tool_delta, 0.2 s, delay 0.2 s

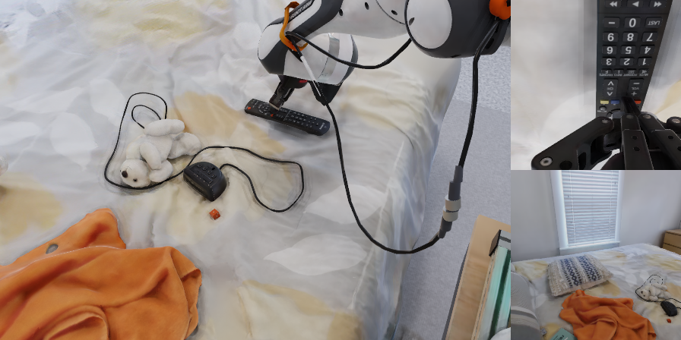R 47 810 908, -31 94 14, -45 -2 -89, 0. Camera 840, 0 75 66, 100 0 0

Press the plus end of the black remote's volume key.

R502504494499499500501
